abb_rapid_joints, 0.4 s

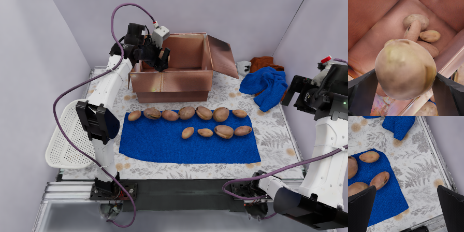R joints -23 64 83 -62 -1 0, 246 -410 308, 69 -28 -67, -39 -92 -1, 84. L joints -18 120 127 -45 21 19, 512 93 274, 60 -57 -56, -71 -70 -5, 71. Camera -126 23 852, 51 2 -86, 0 -100 -2
T_ROB_R: MoveAbsJ [-23.3,63.6,83.1,-61.9,-0.8,0.2], vmax, fine, tool0;
T_ROB_R: g_MoveTo 83.9;
T_ROB_L: MoveAbsJ [-17.5,119.7,127.4,-45.3,21.1,19.4], vmax, fine, tool0;
T_ROB_L: g_MoveTo 71.4;

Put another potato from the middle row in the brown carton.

T_ROB_R: g_MoveTo 84.2;
T_ROB_L: MoveAbsJ [-16.3,121.3,128.8,-37.3,18.9,13.8], vmax, fine, tool0;
T_ROB_L: g_MoveTo 30.4;
